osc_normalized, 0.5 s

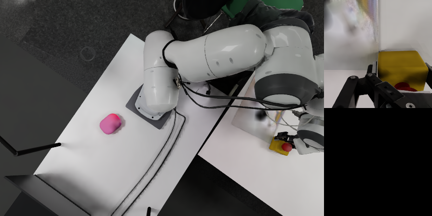R 635 115 15, -1 -19 -98, 100 7 -2, 73. Camera 89 -130 954, -4 6 -100, 83 56 0

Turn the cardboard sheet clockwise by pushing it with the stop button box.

[-0.025, -0.008, 0.000, -0.009, 0.005, -0.020, -0.66]
